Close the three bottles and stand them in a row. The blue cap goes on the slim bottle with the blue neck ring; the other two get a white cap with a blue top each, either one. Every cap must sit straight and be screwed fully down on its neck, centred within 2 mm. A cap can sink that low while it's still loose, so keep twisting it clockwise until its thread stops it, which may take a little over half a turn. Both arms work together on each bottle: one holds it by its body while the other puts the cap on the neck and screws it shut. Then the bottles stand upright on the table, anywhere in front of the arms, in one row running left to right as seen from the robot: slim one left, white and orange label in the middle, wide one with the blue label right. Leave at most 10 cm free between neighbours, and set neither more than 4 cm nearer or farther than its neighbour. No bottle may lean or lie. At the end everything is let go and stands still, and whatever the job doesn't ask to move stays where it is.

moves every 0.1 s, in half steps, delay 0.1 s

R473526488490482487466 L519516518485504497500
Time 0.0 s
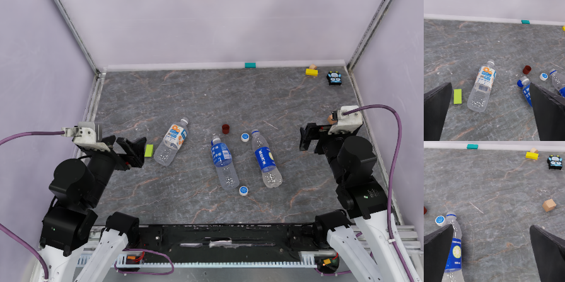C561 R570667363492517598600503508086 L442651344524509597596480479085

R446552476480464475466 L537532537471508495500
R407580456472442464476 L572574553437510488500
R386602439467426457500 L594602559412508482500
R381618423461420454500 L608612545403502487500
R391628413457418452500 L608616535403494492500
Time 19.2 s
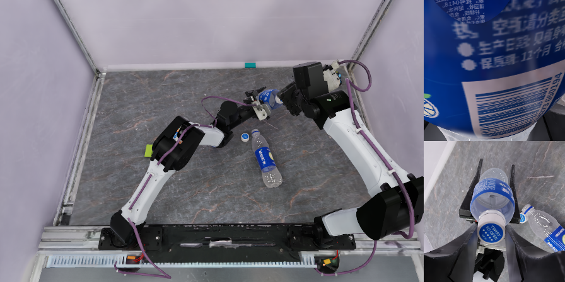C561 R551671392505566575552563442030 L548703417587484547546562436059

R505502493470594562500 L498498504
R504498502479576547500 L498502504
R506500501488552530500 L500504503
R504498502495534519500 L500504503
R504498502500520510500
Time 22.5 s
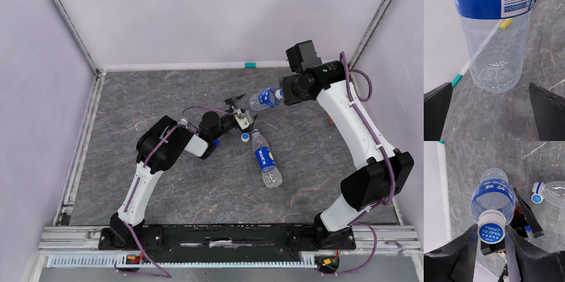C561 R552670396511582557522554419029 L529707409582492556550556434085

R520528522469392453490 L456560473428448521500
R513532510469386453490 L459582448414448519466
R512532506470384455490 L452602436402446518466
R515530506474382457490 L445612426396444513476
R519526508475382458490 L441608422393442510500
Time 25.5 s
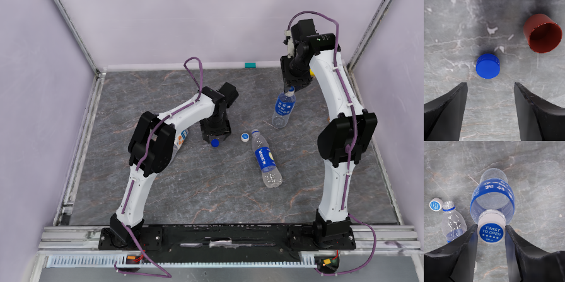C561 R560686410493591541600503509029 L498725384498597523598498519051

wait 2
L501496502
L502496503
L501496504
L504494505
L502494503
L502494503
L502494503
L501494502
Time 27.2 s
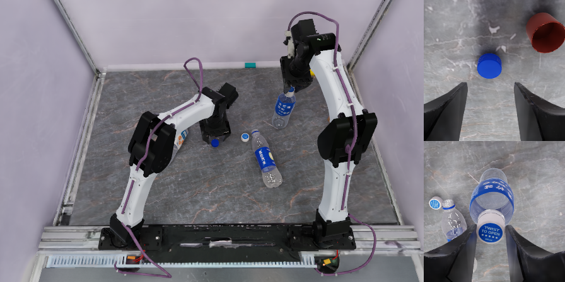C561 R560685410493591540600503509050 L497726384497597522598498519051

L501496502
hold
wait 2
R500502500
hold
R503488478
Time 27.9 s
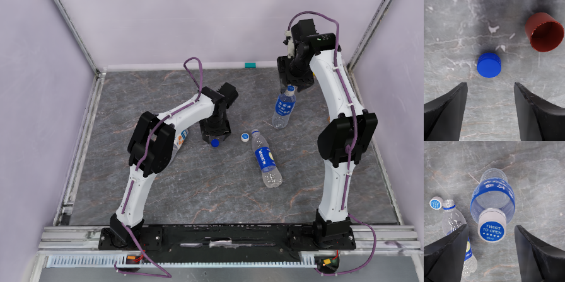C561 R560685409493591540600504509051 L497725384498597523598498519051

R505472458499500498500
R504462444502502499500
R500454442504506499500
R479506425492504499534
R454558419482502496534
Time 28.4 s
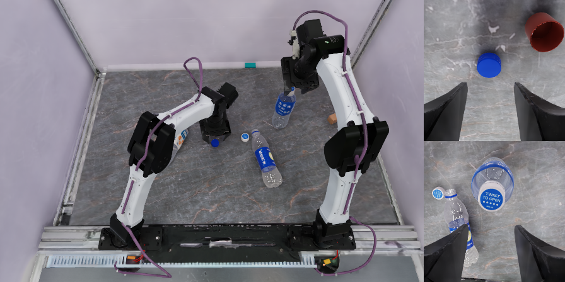C561 R560678400492590543600505507060 L497725384498597523598498519051

R433610405469496493525
R426630403468494492500
R433624398472492494500
R439610396478490494500
R449590405486488495500
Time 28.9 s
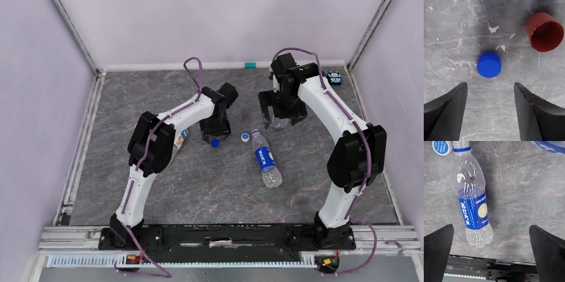C561 R548699379493597523599504513085 L497725384498597523598498519051

R456580418490486497500
R476572443492492496500
R492566463492496496500
R499544486495500497500
R499526496
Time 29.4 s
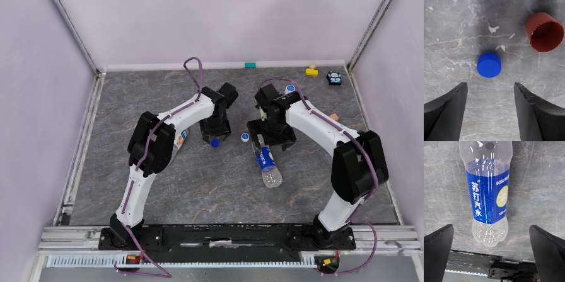C561 R542712364493599515598504520085 L497725384498597523598498519051

R499514498
R500512497
R502512493495498497500
R504514492495498497500
R504512492495498497500
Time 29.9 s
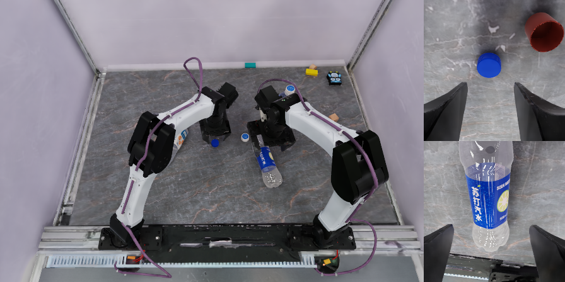C561 R542713365493598516598504519085 L497725384498597523598498519051

R504512492495498497500
R502510493495498497500
R501510494
R503510495
R502506496
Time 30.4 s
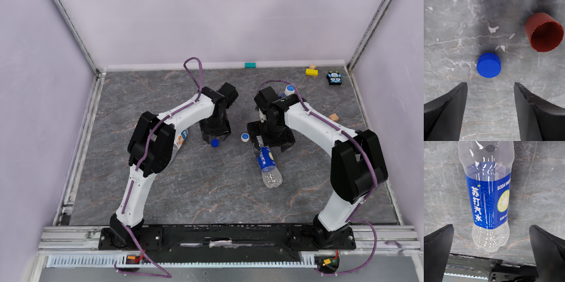C561 R541714364493599515598504520085 L497725384498597523598498519051

R503502498
R503500498
R503498498
hold
hold
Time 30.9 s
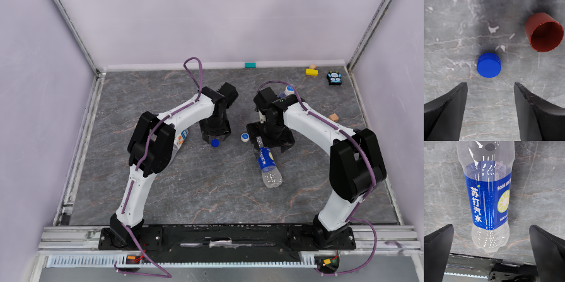C561 R542715364494599514598503520085 L497725384498597523598498519051

hold
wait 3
R488514514507498502500 L499504508502500499500
R477528526511496504500 L501510514503500498500
R477554526511496504500 L498522514
R482576522507496502500 L496534511
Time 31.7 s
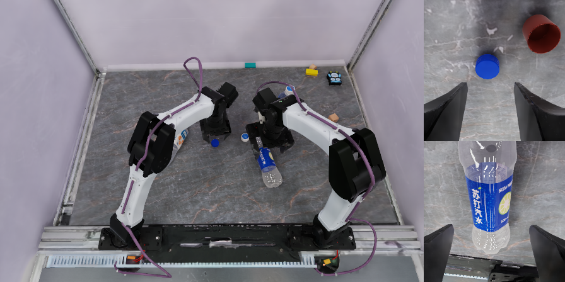C561 R541717364493599514598504521085 L498725385499597524598497519051

R491582515 L492544503
R495576514503498500500 L488552494495502504500
R496558511 L488548491494502505500
R495542514504500502500 L490542490494502505500
R496524511507500502500 L488538491492502506500
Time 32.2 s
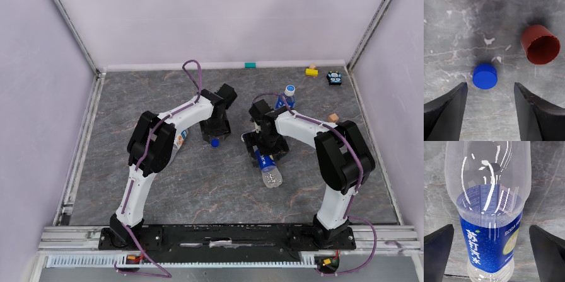C561 R541731363495599511597503522085 L498728386500596526598494520051

R495512514507500502500 L487538490492502506500
R496506511506500501500 L489536489492502506500
R497504510 L489536489492502506500
R496504508 L489536489492502506500
R496504508 L486536488491502507500
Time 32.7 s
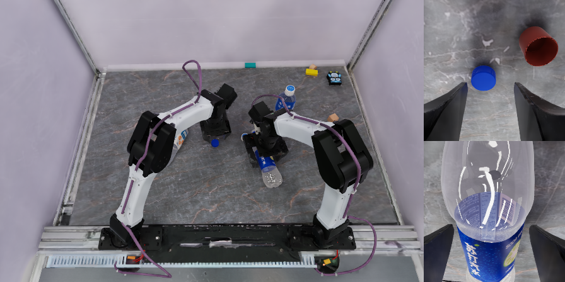C561 R540733364494599512597503522085 L498728387501596527598494520051

R498502507504500502460 L487534490492502506460
R498502504503500500460 L491526492494502505460
R501502502501500502460 L493514495497502502461
R502502499500500500460 L496508495497502502472
R502502499500500500460 L496508495497502502472
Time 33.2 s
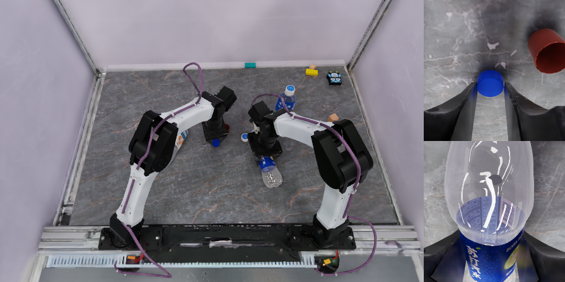C561 R540733365494599513597503522047 L497731386499597524598496520029

R502502499500500500460 L496508495497502502472
R502502499500500500460 L496508495
L496508495
L496508495
L496508495
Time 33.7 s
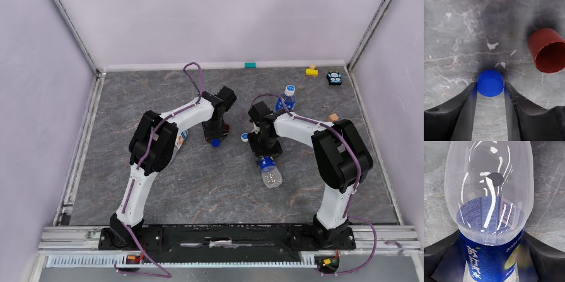C561 R540733365494599513597503522047 L497731386499597524598496519029

L496508495
L498508497
L498508497
L499506498
L499506498
L499506498
L499506498
L499506498
L499506498
L499506498
L499506498
L499496498
L500484500500500500490
L500484500500500500523
L500484500500500500523
L500484500500500500522
L505476503
L507472505
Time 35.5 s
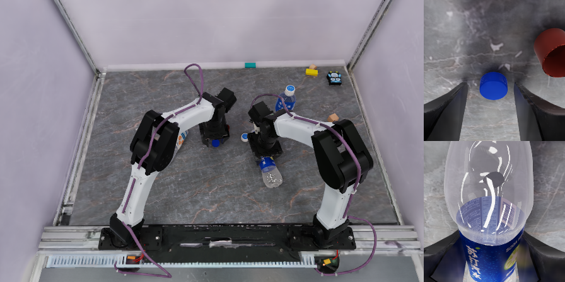C561 R540733365494599514597503522047 L496733385497598522598498519051

L507472505
L508472507505500496500
L509474508506500495500
L511474511508500494500
L511480511508500494500
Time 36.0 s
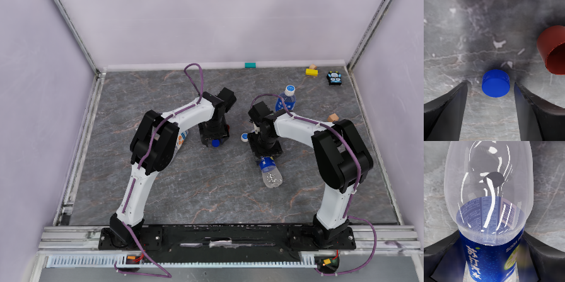C561 R540733365494599514597503522047 L496733384497598521598499519051

L510486510506498495500
L509490511506498495500
L509496508506498495500
L509500508505500496500
L507502505
L505504503
L505506503
L505506503
L505506503
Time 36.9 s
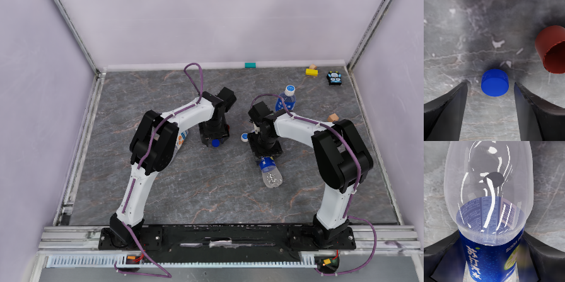C561 R540733365494599514597503522047 L496732385497598522598499519051

L504506502
L504506502
L504506502
L503506500
L500506497500498500460
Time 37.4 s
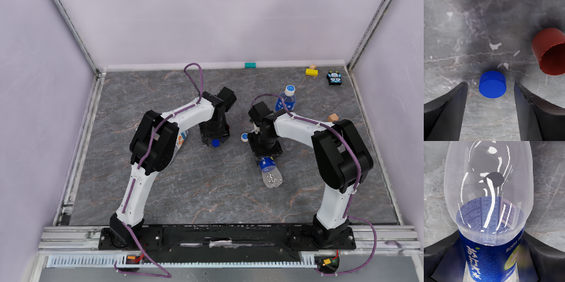C561 R540733365494599514597503523047 L497733385498597523598498519051

L500502497500498500460
L502500499500498500460
L500500500500500500472
L499500498500500500472
L499500498500500500472
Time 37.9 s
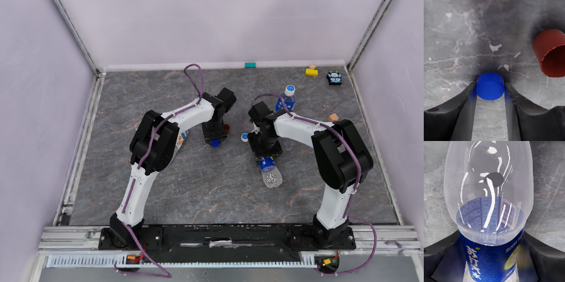C561 R540733365494599514597503523047 L497733385498597523598498519029

hold
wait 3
R490466513507498505490 L492476486495496504490
R481434528513494510490 L484454477488494507490
R450394559540484525490 L489412476490482500490
R416356594568476541490 L498376484495472494490
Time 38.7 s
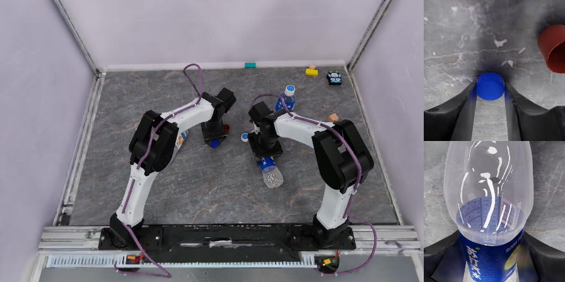C561 R540732365494599514597503525047 L495730383496598520598500521029

R388338613590466554490 L503350475499456483490
R372338615602460560490 L500340464500442477490
R377354596603454557490 L492346451498432471490
R381362585603450551490 L489354447497426470490
R385354577610448546490 L492360451496426465490
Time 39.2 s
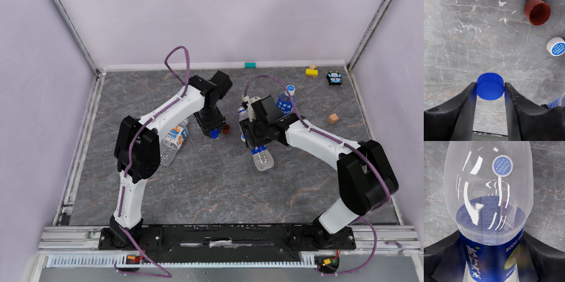C561 R527714377467580549589508546047 L496704380503597523588487545029

R387336573617448546490 L490364455496428465490
R394336560620448540490 L490366457499432463490
R403340551621450535490 L489362463500436462490
R416358535618456527490 L490360467505442458490
R426370522614460523490 L491360472510448457490
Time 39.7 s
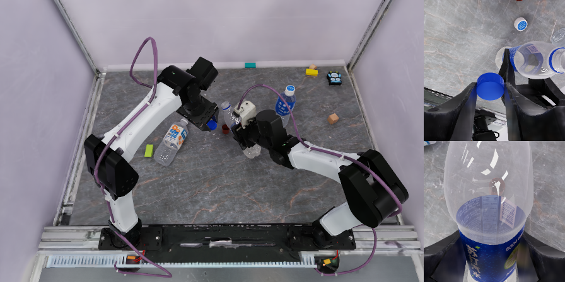C561 R513704382438539568569485571047 L494674371515594531556466575029

R441402506600466518490 L494396477509458463490
R454424493587470514490 L500428480508468468490
R465434487569476514490 L510480490500480480490
R470436488557480514490 L516524498494490492490
R472426497544486517490 L523534507493496498490
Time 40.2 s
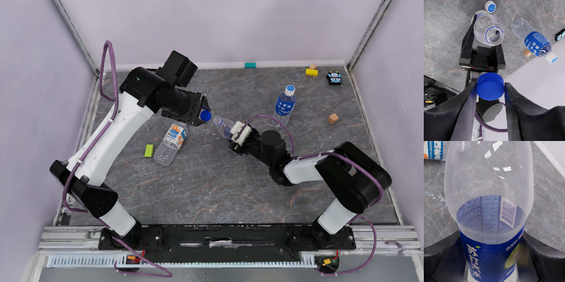C561 R509708380428517567556458572047 L490659366524588541533453582029

R474422503535490519490 L524528512
R474420505528492519490 L523512513
R477430506522492518490 L518512514
R478440504517492515490 L517512512
R478444504515492516490 L517512512
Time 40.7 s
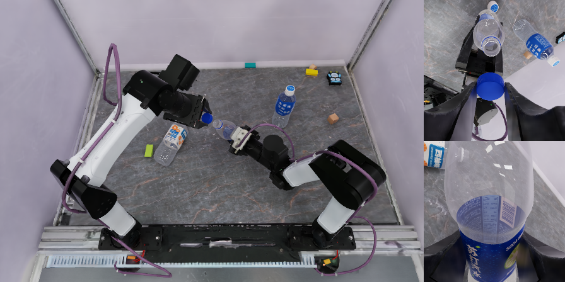C561 R508705380426511567555453569047 L491661366524588541532453582029

R481448505513494513490 L516514510
R484454505511496511490 L513512507
R488464507509498508490 L508504504
R492472506506498508490 L503496500
R498484504 L500496500
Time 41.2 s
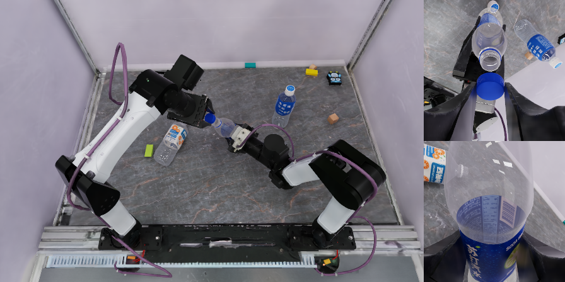C561 R506699380424503564556452568047 L493663367524589539533454583029

R500494503 L499496498
L499496498
R504502502 L499496498
R504502502 L499496498
R503504500 L499496498
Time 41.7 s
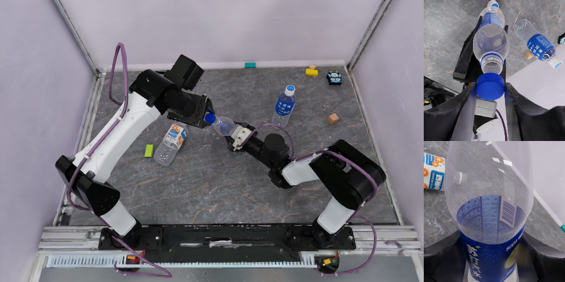C561 R505697380423501564556452568047 L494663367524589539533455583029

L500496500
L500496500
L499496498
L500496500
hold
L505502509
L511506517503500498490
L515518519
L519530521
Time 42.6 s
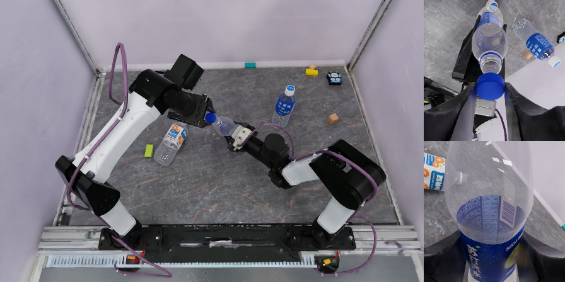C561 R505697380423501564556453568047 L494663368525588540532453582029

L522546518
L521558514
L520558512501510507490
L518552514506522511490
L515538516523550520507
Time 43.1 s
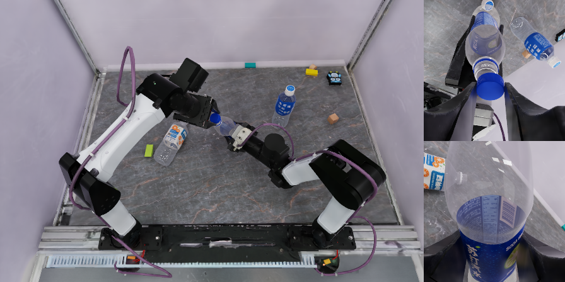C561 R505698380423501564556453568047 L497667369527587541533452581029

L512530516538574529500
R500494500 L511526511551598539500
R499488498 L510522510560614544500
R497484500505500503490 L508518507565624548500
R493482498505498503490 L508514504570630547500
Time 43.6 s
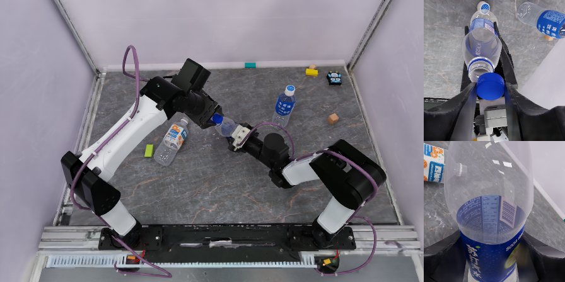C561 R507700380424505565556453569047 L499669371534581547570445546029

R493482498505498503490 L508514501570632547500
R493482498505498503490 L512512499571634546500
R493482498505498503490 L513512497571636546500
R493484498505498503490 L515510496572638543500
R493486498 L518510494570638541500
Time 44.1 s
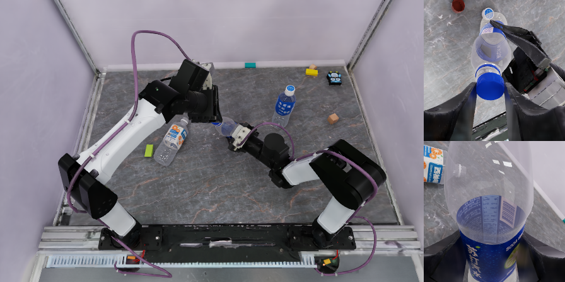C561 R506698380424502565557453568047 L498670370549574545585469458030

L519510488572640540500
L516514488572640540500
L513516485570640541500
L510516484570640541500
L508518481569640543500
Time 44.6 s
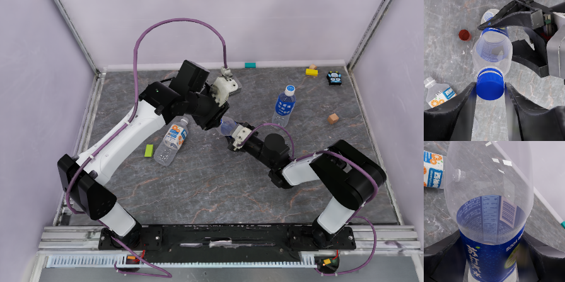C561 R506698380424502565557453568047 L499670369561573531538508408030

L504516479566640542500
L502514480566640542500
R504504505 L500512484562632540500
R507508505 L500512487558624538500
R507510505 L503512490547602531500
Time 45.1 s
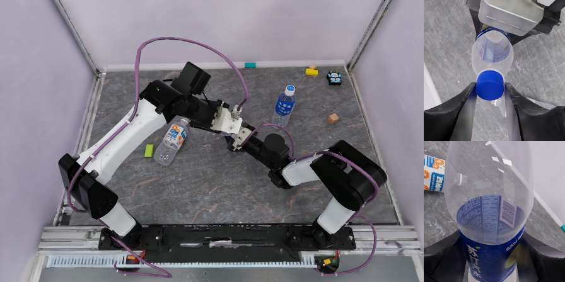C561 R505697380423500564556453568047 L498670367558580512453546424030

R507510505 L502512493537582524500
R505512503 L503510495522554516500
R504512502 L505510496512534509500
R504512502 L506510498504520505500
R504512502 L506510498501514502500
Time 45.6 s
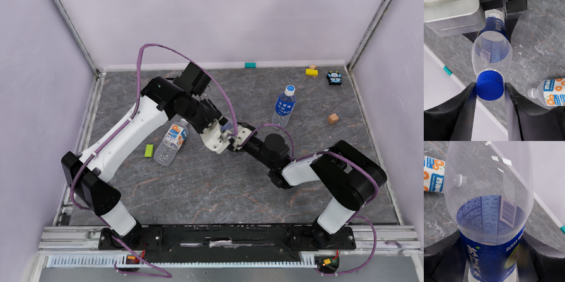C561 R505696380423500564556452568047 L497670367553584508429549450030

R504512502 L506510498498510501514
R503512500 L504510499498508501511
R503512500 L504508499497506500508
R503510500 L502506496
R503510500 L501500494
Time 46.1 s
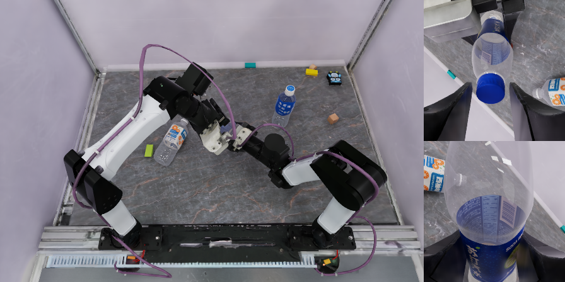C561 R505697380423501564556452568047 L498671368553585506426549454040

R501508502 L499500496
R501506502 L498500497
R501504502
R501504502
hold
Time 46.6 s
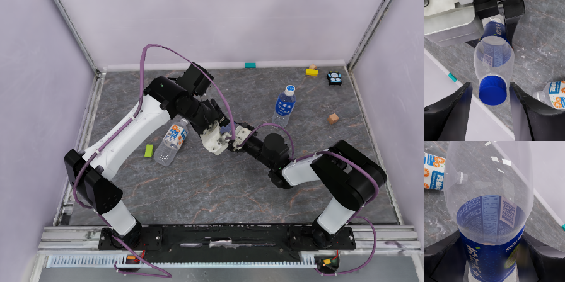C561 R505697380423502564556453568047 L499672367553585504426549454040

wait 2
R476490521487490515490 L479480486495496504500
R455476543476482531490 L461462472491494507500
R429458591465474550490 L452442481491482505500
R417450621460468562490 L448438498493468501500
R417482641458464560490 L443478514484444502540
R424512646460462556490 L440514527475426504540
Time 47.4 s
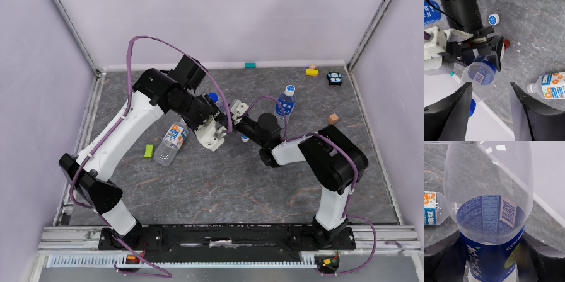C561 R496691398419492558558474577047 L494663365553585505429548448046

R444560607469468542490 L433546535468408507533
R463586570477474528490 L429564543466398509507
R479576519485482517490 L429578545466390509500
R485548497493486511490 L433582550468386507500
R490508490502492509490 L437586552471382508500
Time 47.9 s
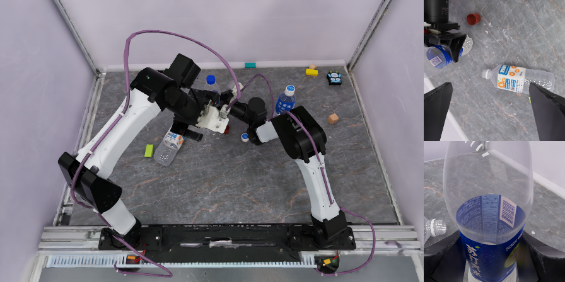C561 R488707418415486550551500586047 L483671369544589512464530412085

R493508491498494504490 L438592554472380507500
R494508492 L438598551472380507500
R495506494 L436598548472380507500
R495508494 L433596545475380507500
R495506494 L431594541475382507500
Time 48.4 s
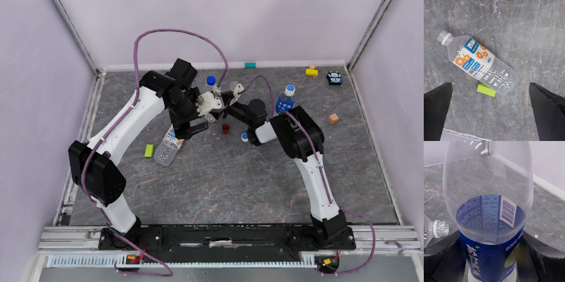C561 R488707417414483548549500587047 L472688375528594518533508406085

R496508495 L427594534475384507500
R496506495 L426594532477388506500
R498506497 L429592530481400508500
R498508497 L437588529485414507500
R498506497 L452582517489438509500
